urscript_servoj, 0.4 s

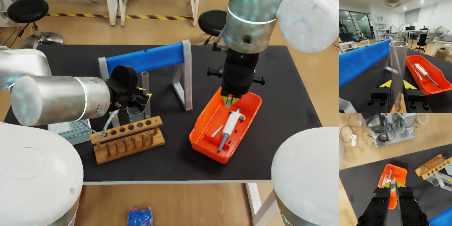R joints -113 85 8 130 -69 10 -30, 564 -159 285, 0 0 -100, 25 97 0, 13. L joints 108 70 24 119 127 89 -130, 641 71 223, 58 -58 -57, -70 -71 0, 19. Camera 58 23 856, 63 -3 -78, -3 -100 2
servoj([-1.9777, 1.4810, 0.1439, 2.2633, -1.2020, 0.1818, -0.5261]) # right
rq_move(219) # right
servoj([1.8857, 1.2233, 0.4207, 2.0831, 2.2243, 1.5590, -2.2605]) # left
rq_move(200) # left

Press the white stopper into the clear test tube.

rq_move(255) # right
servoj([1.8596, 1.2270, 0.4326, 2.0851, 2.2507, 1.5446, -2.2628]) # left
rq_move(255) # left
